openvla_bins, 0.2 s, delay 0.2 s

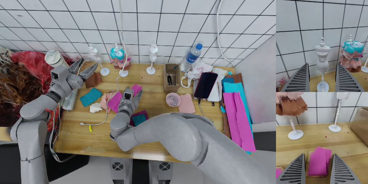R -23 -11 822, 18 -49 85, 98 19 -10, 81. L -262 -155 685, 36 -71 61, 93 34 -15, 79. Base. Camera 788, -3 -34 -94

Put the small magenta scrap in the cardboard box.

128 128 128 128 128 128 145 128 128 128 128 128 128 171 128 128 128
